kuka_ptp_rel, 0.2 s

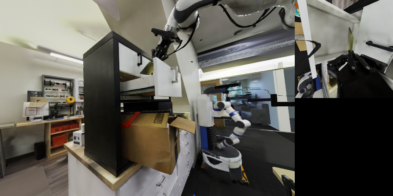R joints 4 0 -6 -82 1 118 83, 685 -16 625, 58 0 -81, 81 9 58, 8. Camera 380 524 370, 57 -82 5, -82 -57 -5

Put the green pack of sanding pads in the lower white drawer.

PTP_REL {A1 0.24, A2 1.63, A3 0.39, A4 -0.34, A5 -0.51, A6 0.45, A7 2.23}
GRIP(0.0)
